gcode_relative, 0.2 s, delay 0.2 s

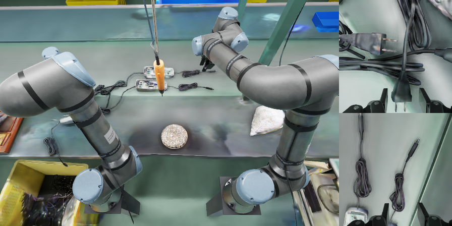R 635 -174 156, -5 24 -97, -98 -21 0, 42. L 539 537 44, 1 0 -100, -84 55 0, 46. Camera -139 -12 983, 50 2 -86, 1 -100 -2

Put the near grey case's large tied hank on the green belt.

T1 G91 G1 X0.0 Y0.0 Z0.0 A0.0 B0.0 C0.0 S41.8
T2 G91 G1 X-0.3 Y-0.1 Z0.5 A0.0 B0.0 C0.0 S5.9
